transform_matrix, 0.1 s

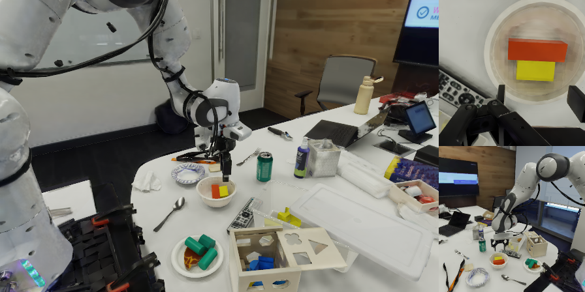R 568 169 124, -1 2 -100, 41 91 1, 71. Camera 137 -514 651, 46 76 -45, 86 -51 0
matrix: -0.910 0.414 -0.005 0.568 0.414 0.910 0.016 0.169 0.011 0.013 -1.000 0.124; gripper: 0.071

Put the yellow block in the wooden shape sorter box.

matrix: -0.900 0.437 -0.003 0.578 0.437 0.900 0.004 0.180 0.004 0.002 -1.000 0.097; gripper: 0.070
